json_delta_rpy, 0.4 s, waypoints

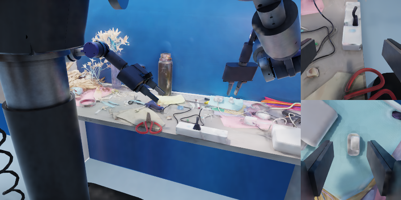R 717 -463 72, 23 14 -96, 49 -87 -1, 34. L 345 -173 144, -2 -83 -56, -100 2 0, 70. Camera -386 -418 426, 87 33 -36, 36 -93 0

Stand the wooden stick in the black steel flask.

{"right": {"position": {"x": 0.0, "y": -0.5, "z": 21.2}, "rotation": {"roll": 0.0, "pitch": -0.1, "yaw": -0.7}}, "left": {"position": {"x": -3.5, "y": -2.7, "z": 0.0}, "rotation": {"roll": -0.3, "pitch": 0.0, "yaw": -0.3}}}
